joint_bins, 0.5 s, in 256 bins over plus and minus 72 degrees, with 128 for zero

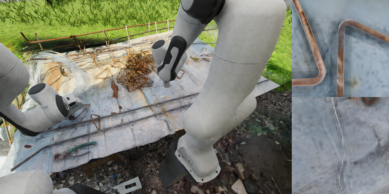R joints 5 13 -14 -148 -44 158 11, 426 -395 89, 0 -32 -95, 91 -39 13, 21. L joints -5 25 -8 -150 -25 181 40, 420 236 20, 9 -8 -99, 31 -94 10, 5. Camera -123 0 708, 58 -25 -77, -39 -92 1

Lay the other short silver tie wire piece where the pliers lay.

128 128 128 128 128 128 128 81 127 128 128 128 125 128 130 53
